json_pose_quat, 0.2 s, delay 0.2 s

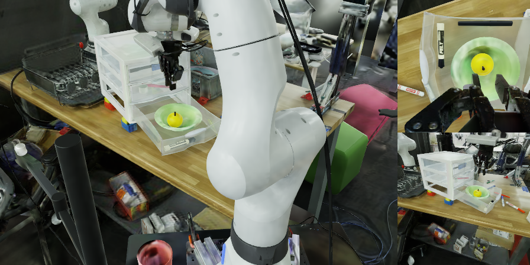R 627 173 246, 3 5 -100, 89 45 5, 22. Camera -531 169 793, 84 -7 -54, -8 -100 0
{"arm": {"position": [0.627, 0.173, 0.246], "rotation": [0.001, 0.523, 0.852, 0.031], "gripper": 0.022}}

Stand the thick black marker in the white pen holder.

{"arm": {"position": [0.581, 0.177, 0.189], "rotation": [-0.037, 0.530, 0.845, -0.060], "gripper": 0.023}}
